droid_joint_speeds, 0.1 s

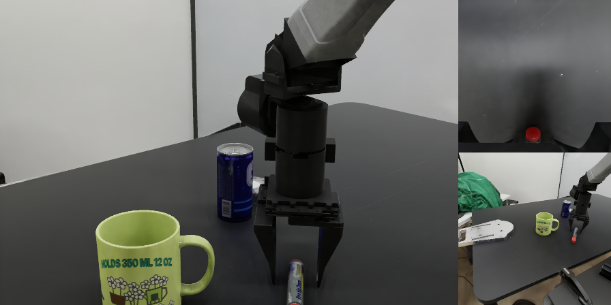R joints -9 141 97 -45 1 38, 409 -40 12, 1 -2 -100, -73 -69 1, 48. Camera 30 376 355, 73 -60 -33, -64 -77 0

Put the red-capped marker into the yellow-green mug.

[0.00, 0.00, 0.01, -0.01, 0.00, 0.00, 0.34]
